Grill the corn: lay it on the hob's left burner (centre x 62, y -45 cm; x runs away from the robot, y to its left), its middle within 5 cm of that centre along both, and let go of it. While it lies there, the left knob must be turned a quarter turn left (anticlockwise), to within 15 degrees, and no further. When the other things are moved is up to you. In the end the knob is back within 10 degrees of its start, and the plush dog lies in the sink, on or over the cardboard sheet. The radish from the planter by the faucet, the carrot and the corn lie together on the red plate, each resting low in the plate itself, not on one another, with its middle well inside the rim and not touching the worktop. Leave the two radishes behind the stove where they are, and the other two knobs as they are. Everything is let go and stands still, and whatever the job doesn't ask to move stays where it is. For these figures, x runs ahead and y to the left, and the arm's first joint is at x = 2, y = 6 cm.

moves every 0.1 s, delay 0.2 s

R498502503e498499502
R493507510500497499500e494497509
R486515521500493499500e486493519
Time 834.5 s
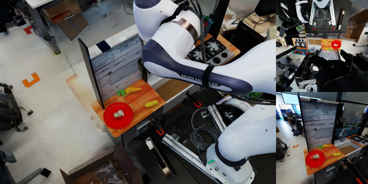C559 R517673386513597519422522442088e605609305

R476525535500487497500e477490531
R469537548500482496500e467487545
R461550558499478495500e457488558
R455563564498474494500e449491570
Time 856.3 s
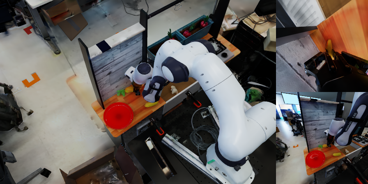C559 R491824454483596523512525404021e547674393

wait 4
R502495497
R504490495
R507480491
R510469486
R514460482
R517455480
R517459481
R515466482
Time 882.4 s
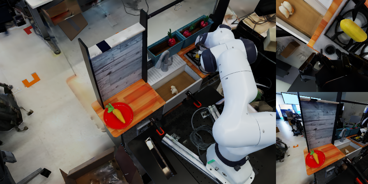C559 R619822502500600500531500595060e591688410

R500498500
hold
R500500498
R500500498
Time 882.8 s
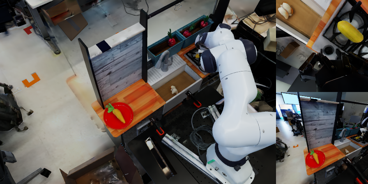C559 R619821503500600500531500595060e592689410

R500500498
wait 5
R500500498499500500460
R500500498499500500460
R500499499500500500463
R500499500500500500473
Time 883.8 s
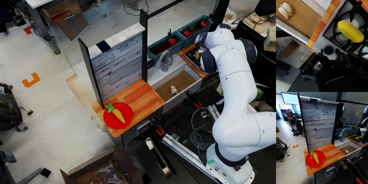C559 R619821503500600500531500595046e592689410

R500499500500500500483
R500499499500500500484
R500499499500500500484
R500499499500500500484
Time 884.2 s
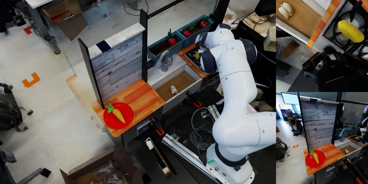C559 R619821503500600500531500595035e592689410

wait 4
R500499499500491500490
R500499499500483500490
R500499499500468500490
R500499498500456500490
R500499498500444500490
R500499498500437501490
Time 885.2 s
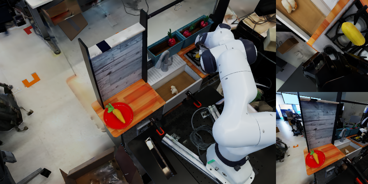C559 R619821503501600500509500600035e592688410

R500499498500433501490
R501499499500431501490
R501500499500434501490
R501500499500437501490
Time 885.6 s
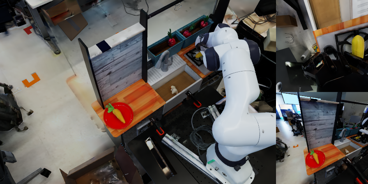C559 R619821503501600500447501585035e595687410

R501500499500446501490
R501500499500454501490
R500500500501469501490
R500500500501482501490
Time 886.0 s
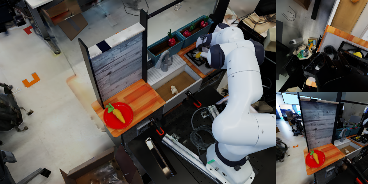C559 R619821502501600499410501544035e599686410

R500500500501490501490
R500500500501494501490
R500500500501496501490
R500500500501497501490
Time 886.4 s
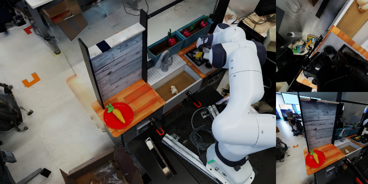C559 R619821502501600499405501532035e600686410

hold
hold
hold
hold
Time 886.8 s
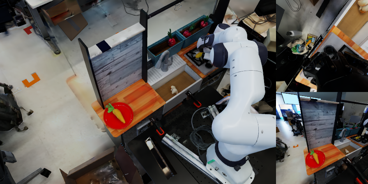C559 R619821502500600500404500529035e601686410

hold
hold
R500500500500508500490
R499500500500516500490
R499500500500532500490
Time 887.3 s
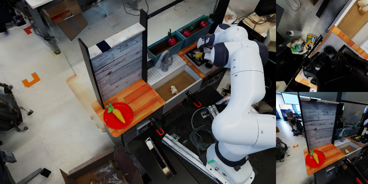C559 R619821502500600500404500529035e602685410

R499500500500545500490
R499500500500557500490
R499500500499563499490
R499500501499567499490
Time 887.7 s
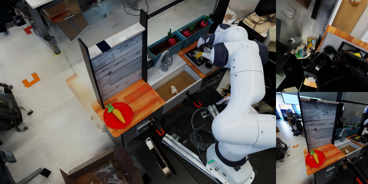C559 R619821502498600501421498561034e601685410

R499500501498569498490
R499500501498566499490
R499500501498563499490
R499500500498554499490
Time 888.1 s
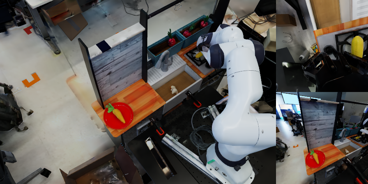C559 R619821503499600502475498597034e597686410

R500500500498546499490
R500500500498531500490
R500500500497518500490
R500500499497510500490
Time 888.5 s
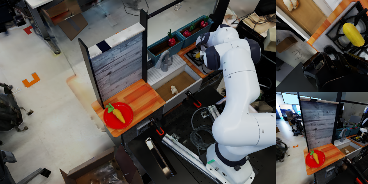C559 R619821503500600502522498597034e594686410

R500500499497506500490
R500500499497504499490
R500500499497503499490
R500500499497502499490
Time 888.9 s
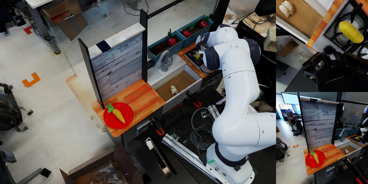C559 R619821503499600502529498596034e594686410

R500500499
R500500499
R500501499
R500501499
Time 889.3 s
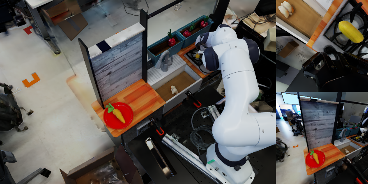C559 R619821503500600501529499596034e593687410

hold
hold
hold
hold
